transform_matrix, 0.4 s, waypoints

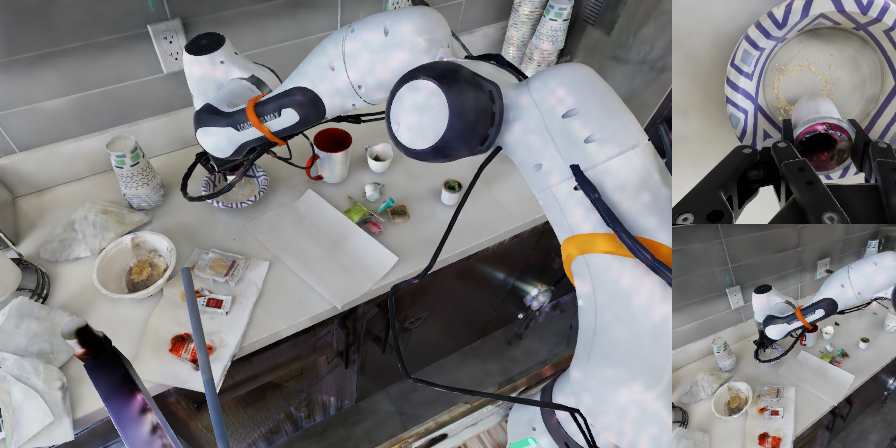R 738 311 50, 16 0 -99, -16 99 -2, 43. Camera -22 374 747, 58 -25 -78, -39 -92 0
matrix: -0.974 -0.158 0.161 0.738 -0.160 0.987 0.003 0.311 -0.159 -0.022 -0.987 0.050; gripper: 0.043

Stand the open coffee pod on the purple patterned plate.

matrix: -0.971 -0.157 0.178 0.749 -0.155 0.988 0.026 0.320 -0.180 -0.002 -0.984 0.038; gripper: 0.003
